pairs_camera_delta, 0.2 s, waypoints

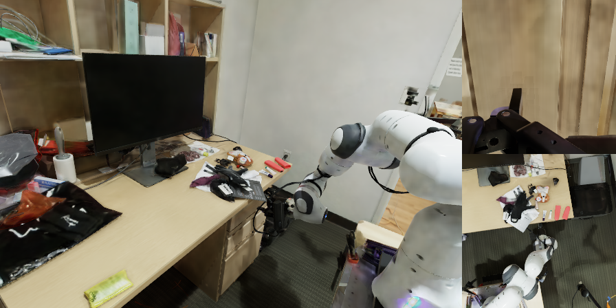R 132 232 1296, -79 -10 60, -8 -96 -26, 88. Camera 603, 11 -90 -42

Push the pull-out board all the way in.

position x=-15 y=-4 z=+10 rotation rx=+0.9 ry=+0.0 rz=+0.6
